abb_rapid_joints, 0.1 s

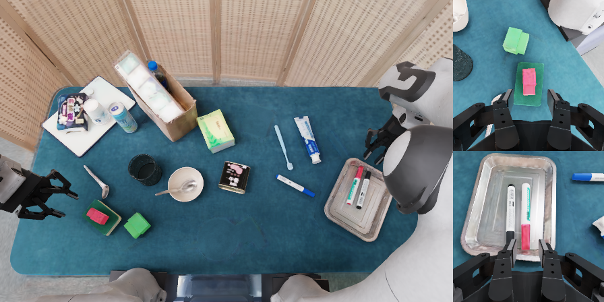R joints -11 33 -19 -104 8 104 126, 444 -498 92, -47 22 -86, 43 90 0, 30. L joints 4 -11 41 -150 -2 116 116, 238 442 153, -21 -41 -89, -89 45 1, 46. Camera 151 -4 855, 36 0 -93, 4 -100 2
T_ROB_R: MoveAbsJ [-10.9,33.4,-19.5,-103.8,8.0,104.0,125.9], vmax, fine, tool0;
T_ROB_R: g_MoveTo 29.8;
T_ROB_L: MoveAbsJ [4.2,-11.1,41.1,-150.4,-2.0,115.6,115.8], vmax, fine, tool0;
T_ROB_L: g_MoveTo 45.6;

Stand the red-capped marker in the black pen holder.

T_ROB_R: MoveAbsJ [-10.9,34.0,-19.0,-107.6,8.4,108.5,125.6], vmax, fine, tool0;
T_ROB_R: g_MoveTo 29.7;
